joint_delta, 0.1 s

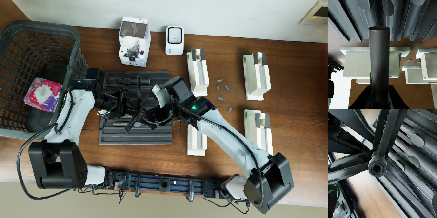R joints 39 93 70 -35 -32 12, 250 78 179, 0 70 -72, 61 -57 -55, 94. L joints 4 91 64 -66 45 -87, 267 147 154, 1 -71 -70, 100 3 -2, 15. Camera 51 20 897, 30 2 -95, 7 -100 1

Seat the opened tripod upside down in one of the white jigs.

R489514487535484362493 L501505505496494507485
